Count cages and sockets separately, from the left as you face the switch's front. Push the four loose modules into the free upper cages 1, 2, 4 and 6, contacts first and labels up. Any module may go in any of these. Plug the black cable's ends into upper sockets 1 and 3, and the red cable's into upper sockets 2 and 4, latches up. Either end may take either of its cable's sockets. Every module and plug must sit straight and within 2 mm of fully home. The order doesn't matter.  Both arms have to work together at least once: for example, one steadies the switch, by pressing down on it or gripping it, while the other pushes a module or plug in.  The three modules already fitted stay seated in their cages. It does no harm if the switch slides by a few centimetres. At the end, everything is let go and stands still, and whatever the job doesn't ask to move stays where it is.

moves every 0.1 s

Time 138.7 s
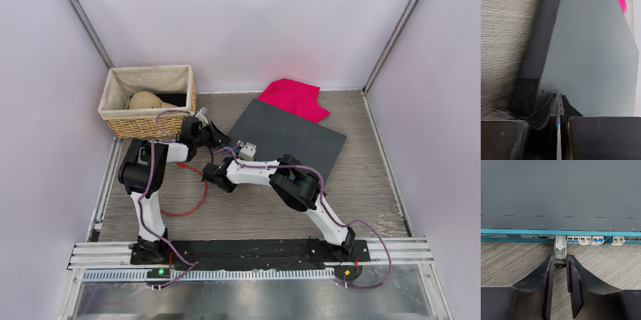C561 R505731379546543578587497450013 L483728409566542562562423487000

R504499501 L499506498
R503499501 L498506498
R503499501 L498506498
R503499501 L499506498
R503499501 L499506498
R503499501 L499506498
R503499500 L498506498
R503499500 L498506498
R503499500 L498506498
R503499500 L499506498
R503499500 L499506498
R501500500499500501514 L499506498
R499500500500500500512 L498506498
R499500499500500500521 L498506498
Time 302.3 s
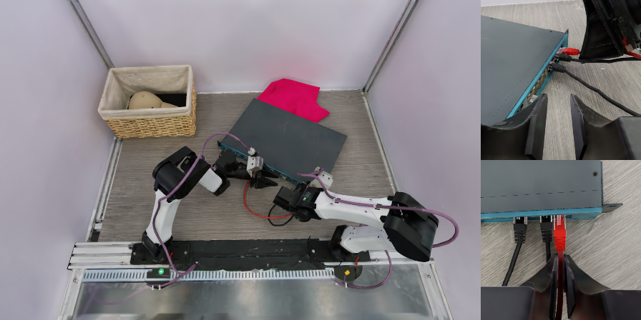C561 R555733344535566566584508446004 L530723357599501485485499401025

R500499502
hold
hold
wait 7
R501500501501500498497 L508497511496492509493
L515495523492484517493
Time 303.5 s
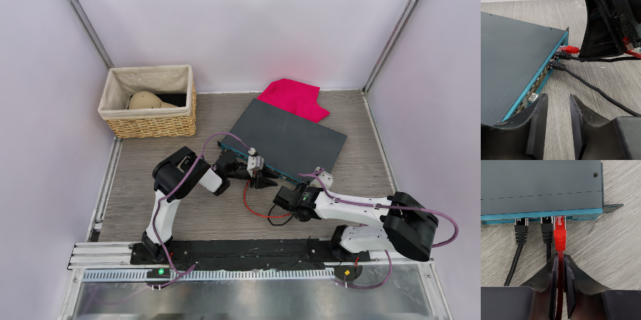C561 R555733345536566566584509446004 L530724357599504487488494401021

R501501501501500497497 L522490533489477524486
R501501501501500497497 L527482541491473527490
R501501501502500496497 L524490543490472530484
R501500501503500496497 L517506541487471533490
R501500501504500496497 L505525528489478527500
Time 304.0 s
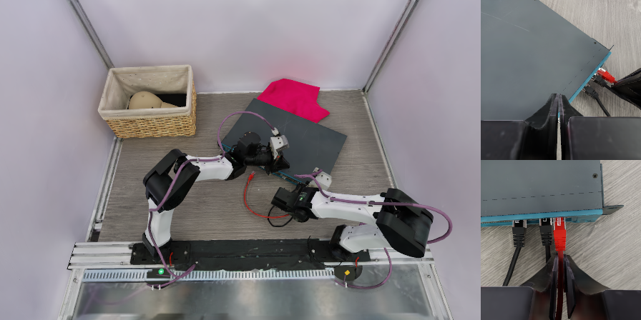C561 R555734345538564567583507445004 L541716370594530514519485403000

R501500500504500497497 L497536516492485519500
R501500500504500497497 L492542506494492513500
R502501500504500497497 L494537503496496509500
R502501500504500497497 L497523501498498505500
R503502500504500497497 L499513500
